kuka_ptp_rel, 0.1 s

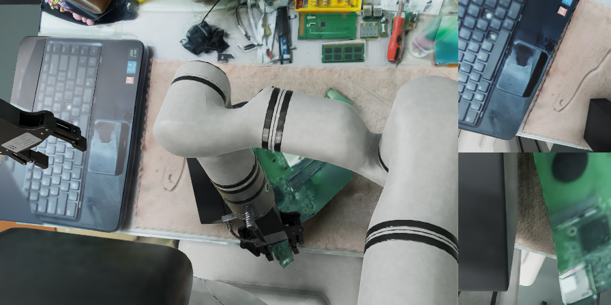R joints 65 107 -132 -89 -93 -108 246, 103 -100 95, -45 -17 -88, 36 -93 0, 31. L joints -41 -65 97 100 72 108 -254, 211 189 230, -26 -32 -91, 37 -90 21, 62. Camera 154 -196 861, 10 23 -97, 8 -97 -22

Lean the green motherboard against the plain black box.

R: PTP_REL {A1 2.83, A2 -1.28, A3 2.47, A4 3.81, A5 3.23, A6 -2.90, A7 -2.11}
R: GRIP(0.0)
L: GRIP(62.7)
